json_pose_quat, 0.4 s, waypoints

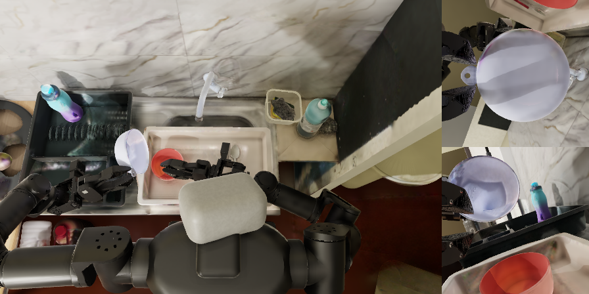R 297 197 165, 18 97 -17, -33 -10 -94, 27. L 258 286 250, 34 -93 15, 31 26 91, 32. Camera 28 -10 1215, 31 1 -95, 1 -100 -1
{"right": {"position": [0.297, 0.197, 0.165], "rotation": [0.642, -0.742, 0.189, 0.040], "gripper": 0.027}, "left": {"position": [0.258, 0.286, 0.250], "rotation": [0.758, 0.607, 0.238, -0.016], "gripper": 0.032}}

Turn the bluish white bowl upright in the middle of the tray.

{"right": {"position": [0.310, 0.260, 0.157], "rotation": [0.639, -0.743, 0.189, 0.054], "gripper": 0.028}, "left": {"gripper": 0.019}}
